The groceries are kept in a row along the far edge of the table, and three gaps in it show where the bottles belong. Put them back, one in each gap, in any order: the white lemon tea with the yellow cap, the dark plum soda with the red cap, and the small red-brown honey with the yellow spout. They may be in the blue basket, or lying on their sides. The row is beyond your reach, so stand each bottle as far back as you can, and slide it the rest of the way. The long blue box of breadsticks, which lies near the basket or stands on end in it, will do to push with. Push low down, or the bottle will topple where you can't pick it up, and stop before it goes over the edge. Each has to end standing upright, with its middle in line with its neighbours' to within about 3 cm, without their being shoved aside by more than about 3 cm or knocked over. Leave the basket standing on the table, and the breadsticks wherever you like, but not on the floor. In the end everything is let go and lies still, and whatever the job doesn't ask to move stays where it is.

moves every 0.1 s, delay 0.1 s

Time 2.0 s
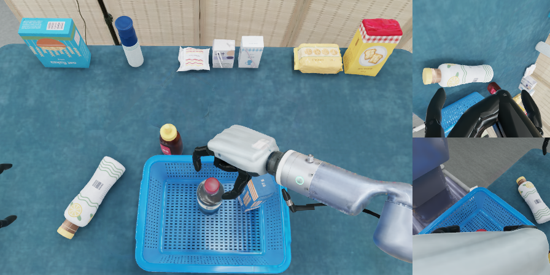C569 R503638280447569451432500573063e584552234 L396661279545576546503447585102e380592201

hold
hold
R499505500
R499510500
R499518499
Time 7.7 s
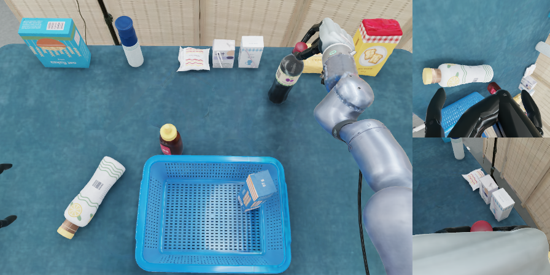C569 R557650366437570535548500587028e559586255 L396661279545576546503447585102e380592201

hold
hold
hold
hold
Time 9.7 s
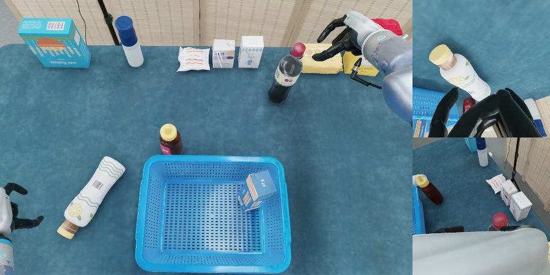C569 R563635352427566517535516592051e579571246 L401677274540582540438493578065e383600210

R526489453502493509500 L508506492489491497500
R525490454504495508500 L509506491489492497500
R525494452504496505500 L510505490489493497500
R525493453505499504500 L509505489488493498500
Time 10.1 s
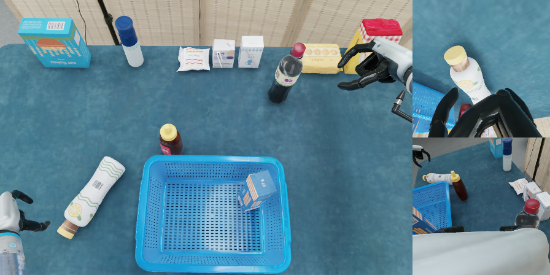C569 R572632332418557509523517596051e599567229 L404679270539587531429507570065e386601217

R525495451506501501500 L510504489488492498500
R525496449506502499500 L510504488488492499500
R525497449506503497500 L511503487487492499500
R525498450507504495500 L511503487486492499500
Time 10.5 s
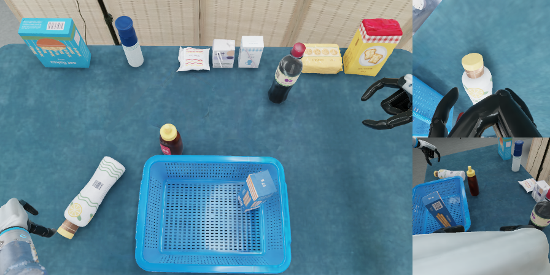C569 R580631311418555513523511597051e607562208 L407681265538590520422520559065e390603225

R521499458506503493500 L510503490488493499500
R519500465505503492500 L509504492490494499500
R513499478504502494500 L505505496494496500500e508495514
R509500487502502496500 L503506499497498500500e506493511
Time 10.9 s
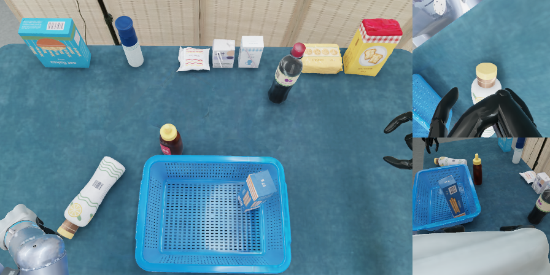C569 R587631294423561521527501596051e605552195 L411683261537592509417529547065e394604231

R505499495 L500504500
R503499499
R502499501
hold
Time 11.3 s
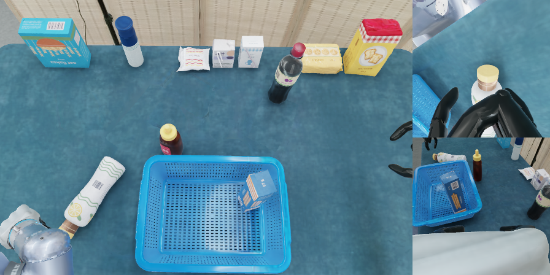C569 R588631292425562521528501596051e604550194 L411684261537593508417530546065e395603233

hold
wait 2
L501504501
L502508501
L504518501
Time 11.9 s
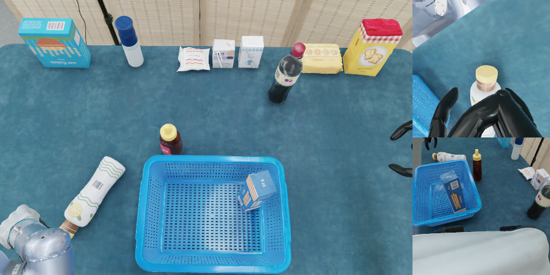C569 R588631292425562521528500596051e604550194 L411685261537593508416529546065e396604234

L505526501
L506528501
L505526501e508512503
L504518501e506507503
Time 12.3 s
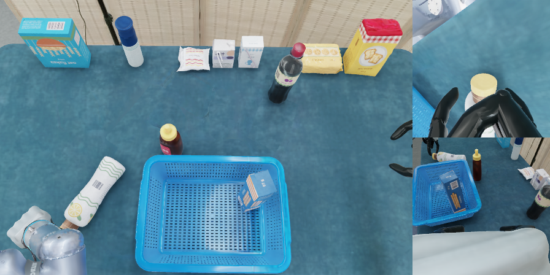C569 R588631293425562522528500596051e604550194 L413694261537593508416529546065e398609234

L503511501
L502506501
L502505500
L501503500
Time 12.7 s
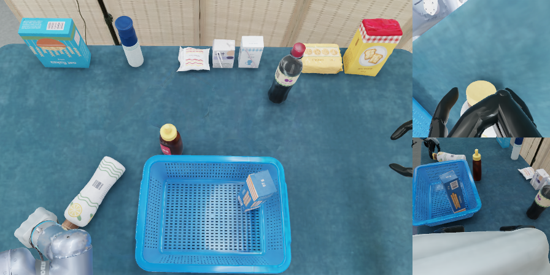C569 R588631293425562522528500596051e604550194 L413698262537593508416529546065e400611234

hold
hold
hold
L500500500500501500460
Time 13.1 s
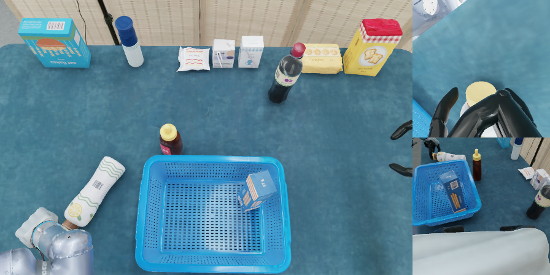C569 R588631293425562522528500596051e604550194 L413699262537593508416530546065e400611234

L500500500500501500460
L501500500500500500460
L500500500500500500467
L500500500500500500467
